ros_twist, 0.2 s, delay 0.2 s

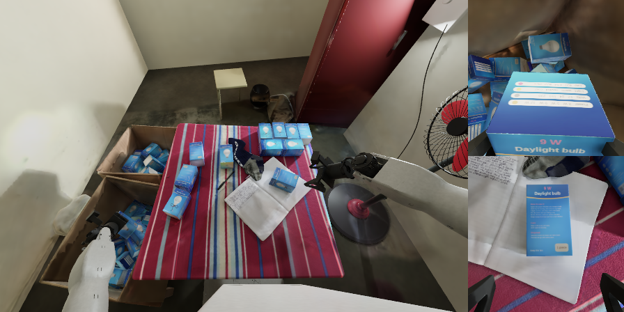R 498 -254 163, 26 51 -82, 89 -45 -1, 88. L 353 614 -52, 44 30 -85, 77 -61 19, 66. Base. Head 0 57. Camera 160 62 830, 55 0 -84, 0 -100 0

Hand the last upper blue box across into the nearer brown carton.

right_twist: {linear: {x: 0.002, y: 0.011, z: -0.011}, angular: {x: 0.00, y: 0.00, z: 0.00}}
right_gripper: {position: 0.089}
left_twist: {linear: {x: -0.001, y: 0.002, z: -0.033}, angular: {x: -0.04, y: 0.03, z: 0.00}}
left_gripper: {position: 0.063}
cmd_vel: {linear: {x: 0.000, y: 0.000}, angular: {z: 0.00}}
head: {pan: 0.00, tilt: 0.00}
